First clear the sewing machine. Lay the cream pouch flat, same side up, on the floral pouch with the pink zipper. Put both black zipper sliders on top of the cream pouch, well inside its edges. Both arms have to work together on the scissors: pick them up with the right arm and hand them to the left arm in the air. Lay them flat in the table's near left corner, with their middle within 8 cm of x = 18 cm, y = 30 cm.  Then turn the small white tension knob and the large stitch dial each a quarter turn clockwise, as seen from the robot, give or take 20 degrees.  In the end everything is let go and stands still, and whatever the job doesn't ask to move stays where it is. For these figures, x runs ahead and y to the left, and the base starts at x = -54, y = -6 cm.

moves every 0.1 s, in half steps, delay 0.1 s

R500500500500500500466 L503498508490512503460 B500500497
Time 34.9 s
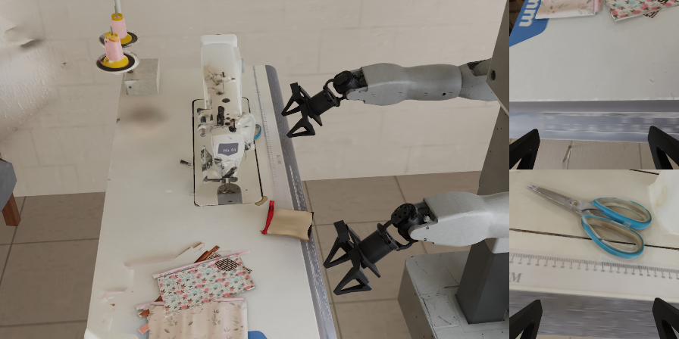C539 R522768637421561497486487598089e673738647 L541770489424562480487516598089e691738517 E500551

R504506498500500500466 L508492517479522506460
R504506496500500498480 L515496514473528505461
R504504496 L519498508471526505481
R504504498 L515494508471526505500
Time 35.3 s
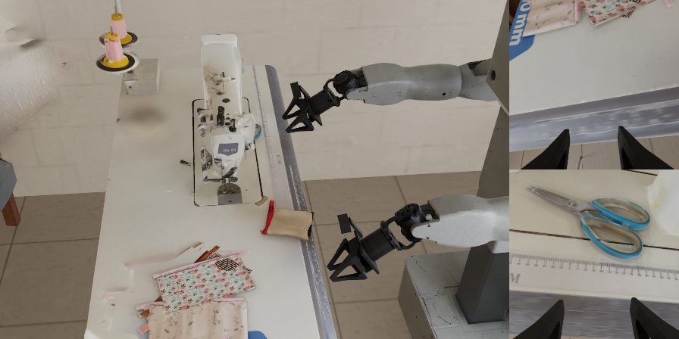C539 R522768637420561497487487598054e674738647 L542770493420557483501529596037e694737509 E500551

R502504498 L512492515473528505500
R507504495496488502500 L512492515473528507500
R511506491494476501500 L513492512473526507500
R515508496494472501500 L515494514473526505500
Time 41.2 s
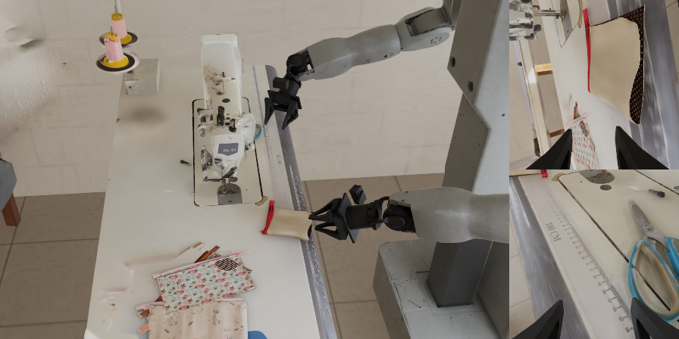C539 R514773643465544417408501540054e638726701 L534766531416544531541590485035e675710472 E500551

B514486500
B513486500
B513486500
B513486500
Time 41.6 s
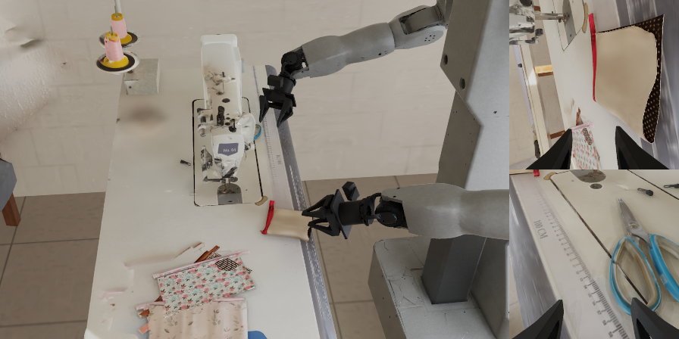C539 R510773647465544417408501540054e634726704 L530766534416544531541590485035e671710475 E500551

B514486500
B514486500
B514486500
B514485500
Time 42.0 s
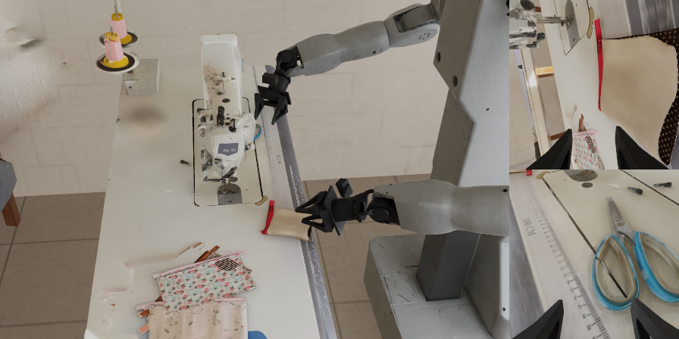C539 R506773650465544417408501540054e630726707 L526766538416544531541590485035e667710478 E500551

B510489500
B507493500
B504496500
hold
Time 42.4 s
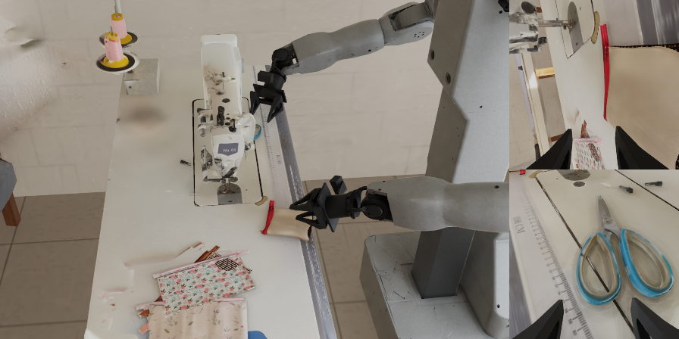C539 R503773652465544417408501540054e627725710 L523766540416544531541590485035e664710481 E500551

hold
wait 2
L484514516
L468530535
L466538534
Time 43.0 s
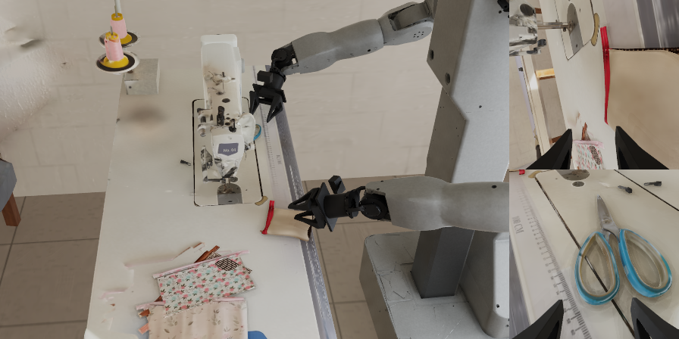C539 R503773652465544417408501540054e627725710 L521767542416544531541590484035e663711482 E500551

L475536527
L489532511
L494528499
L504518496
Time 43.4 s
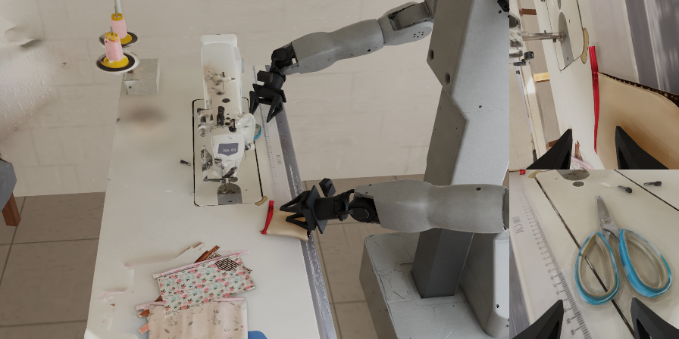C539 R503773652465544417408501540054e627725710 L517773547415543531540590485035e659717488 E500551

L513518493
L523516491
L532514487
L527506491
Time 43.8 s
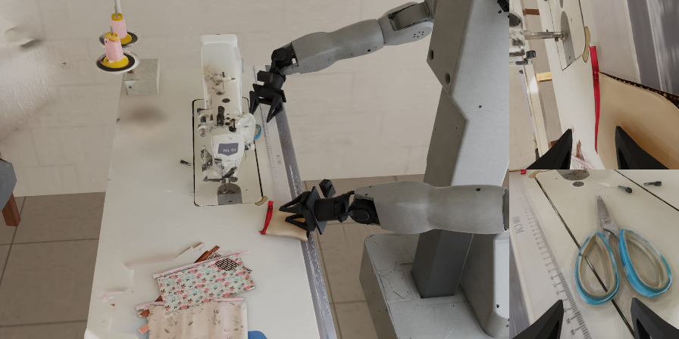C539 R503773652465544417408501540054e627725710 L518773546415541532539591485035e659716488 E500551

L517496492
L511478493500500498500
L511464495
L532470498505498511500
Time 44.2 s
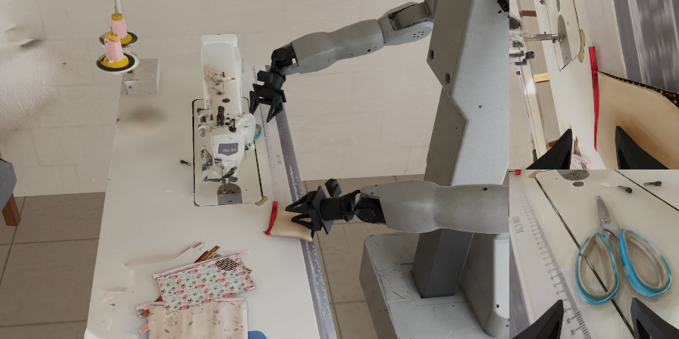C539 R503773652465544417408501540054e627725710 L521772546416543532541590485035e662715486 E500551

L556486502508498521500
L579510509510500521500
L589526512508500517500
R493514495 L581516509510500521500
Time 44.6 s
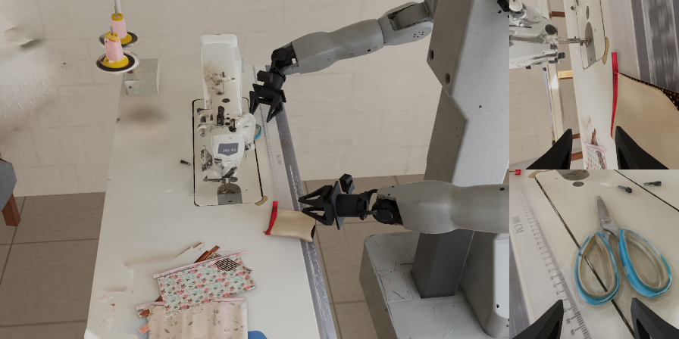C539 R503773652465544417408501540054e627726710 L530766547410527534525596491035e671712485 E500551

R485528488500504500500 L576512507509500523500
R484524480 L560534507509500523500
R489514471 L544558503508498521500
R491506473 L510562503507498513500
